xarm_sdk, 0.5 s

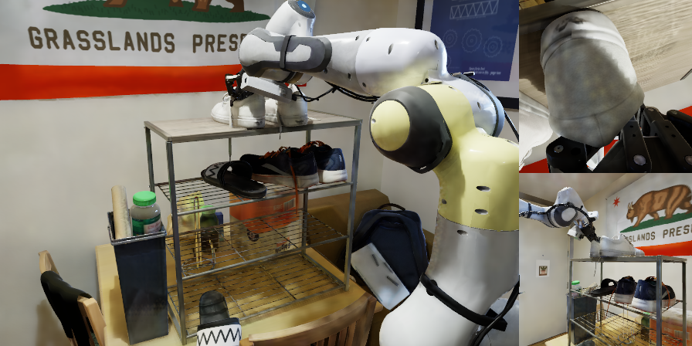R 735 86 695, 72 20 -66, 2 95 31, 10. Camera -314 474 818, 88 -39 -29, -41 -91 0
arm.set_servo_cartesian([734.6, 85.7, 695.0, 154.9, 42.7, 160.9])
arm.set_gripper_position(93)

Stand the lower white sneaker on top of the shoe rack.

arm.set_servo_cartesian([737.6, 88.9, 693.2, 154.1, 43.7, 159.4])
arm.set_gripper_position(0)
